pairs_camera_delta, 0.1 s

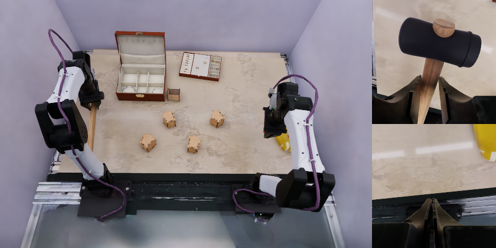R 312 39 893, 1 24 97, 99 12 -4, 2. L -395 -76 985, -18 31 93, 95 -19 25, 25. Camera 960, 2 -47 -88

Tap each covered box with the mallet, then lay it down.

R: position x=+0 y=+0 z=+0 grip=-1 | L: position x=-5 y=+23 z=+27 rotation rx=-0.5 ry=-1.3 rz=+1.8 grip=-25
